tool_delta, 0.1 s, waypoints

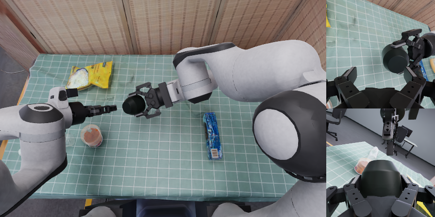R -132 697 307, -95 24 -22, -31 -44 84, 70. L -226 658 279, 59 69 42, 80 -56 -20, 85. Camera 850, -2 92 39, 100 2 0

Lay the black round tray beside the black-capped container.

R501498489501500476460 L509464484490494523501
